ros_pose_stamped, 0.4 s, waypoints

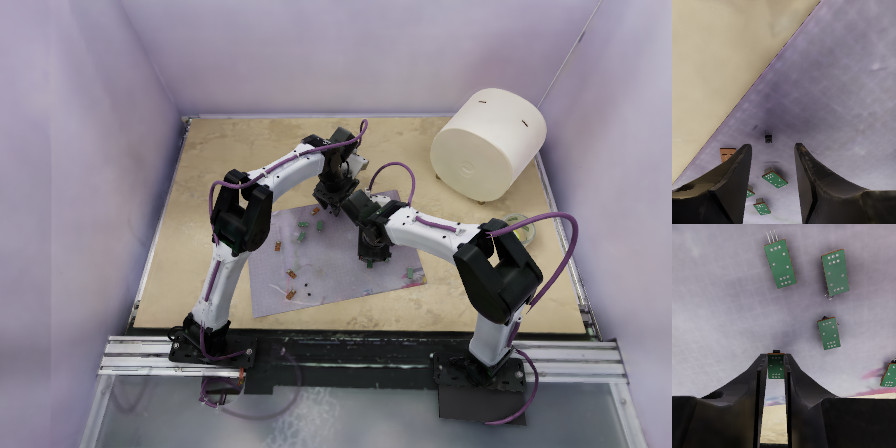R 256 -52 35, 31 5 -95, 3 -100 -4, 13. L 402 59 28, 14 -16 -98, -56 -83 5, 33. Camera -139 -23 915, 48 7 -87, 8 -100 -3
right_pose: {position: {x: 0.2559, y: -0.0522, z: 0.0345}, orientation: {x: -0.988, y: -0.010, z: -0.155, w: 0.022}}
right_gripper: {position: 0.0125}
left_pose: {position: {x: 0.4020, y: 0.0590, z: 0.0278}, orientation: {x: 0.951, y: -0.289, z: 0.092, w: 0.054}}
left_gripper: {position: 0.0335}

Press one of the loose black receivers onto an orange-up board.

right_pose: {position: {x: 0.2511, y: -0.0619, z: 0.0244}, orientation: {x: -0.990, y: -0.003, z: -0.144, w: -0.007}}
right_gripper: {position: 0.0000}
left_pose: {position: {x: 0.4028, y: 0.0623, z: 0.0214}, orientation: {x: 0.952, y: -0.292, z: 0.081, w: 0.026}}
left_gripper: {position: 0.0344}
